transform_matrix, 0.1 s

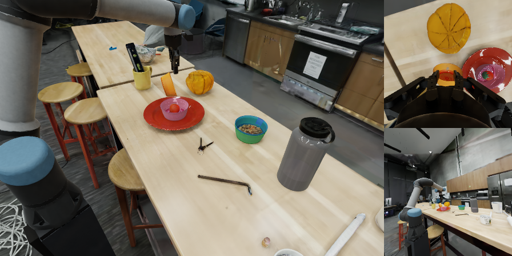R 667 148 134, 0 0 -100, -54 -84 0, 40. Camera -4 -547 522, 60 52 -61, 66 -75 0
matrix: 0.839 -0.544 -0.001 0.667 -0.544 -0.839 -0.003 0.148 0.001 0.004 -1.000 0.134; gripper: 0.040

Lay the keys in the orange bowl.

matrix: 0.839 -0.545 -0.003 0.660 -0.545 -0.839 -0.003 0.152 -0.001 0.004 -1.000 0.117
